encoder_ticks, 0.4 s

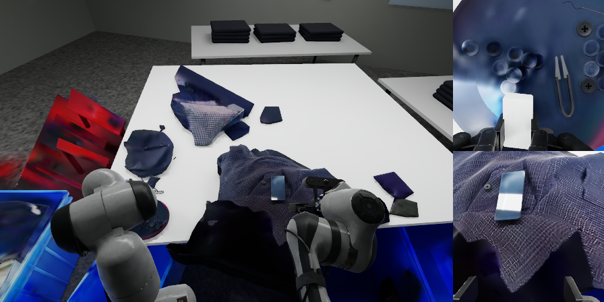R joints -5 -63 -6 -160 1 123 -10, 348 -261 395, 46 3 -89, 1 -100 -3, 89. L joints 23 19 15 -135 -11 152 79, 400 525 42, 0 -2 -100, -53 -85 2, 29. Camera -61 8 1096, 69 5 -72, 9 -100 2
1992,1335,1975,230,2055,3452,1934,89,2304,2264,2219,517,1919,3776,2944,29

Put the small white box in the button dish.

1992,1335,1975,230,2055,3452,1934,90,2289,2269,2222,486,1931,3825,2930,0
